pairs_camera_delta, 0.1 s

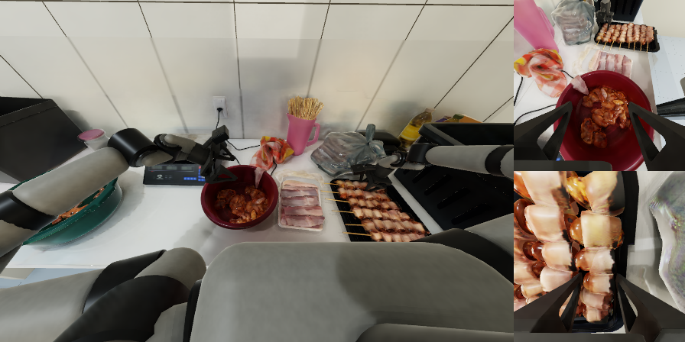R 490 70 656, -12 69 71, 12 -70 70, 53. L -80 -11 470, 77 34 54, 17 71 -68, 89. Base. Camera 539, 1 -70 -71

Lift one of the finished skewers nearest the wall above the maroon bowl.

R: position x=+1 y=+0 z=+0 rotation rx=+0.2 ry=+0.1 rz=-0.1 grip=-5 | L: position x=+0 y=+0 z=+0 rotation rx=+0.1 ry=+0.0 rz=+0.0 | base forward=+0 left=+0 turn_left=+0.0
